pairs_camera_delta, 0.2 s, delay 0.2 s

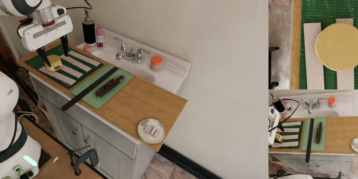R -322 -134 723, -3 71 71, 53 -59 61, 82. Camera 533, 7 -71 -70

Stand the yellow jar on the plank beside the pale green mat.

position x=-33 y=-21 z=+24 rotation rx=-0.8 ry=-0.8 rz=+3.0 grip=+1
